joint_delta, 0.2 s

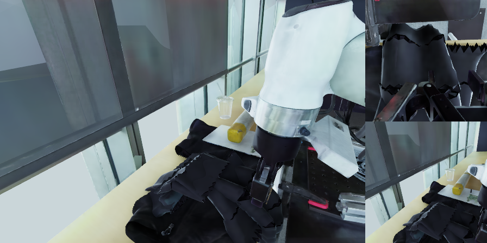R joints 47 11 -12 -148 -4 164 39, 385 261 129, 10 1 -100, -1 100 1, 50. Camera 341 578 444, 54 -73 -41, -82 -56 -9

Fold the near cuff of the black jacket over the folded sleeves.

R513543486491480559522499
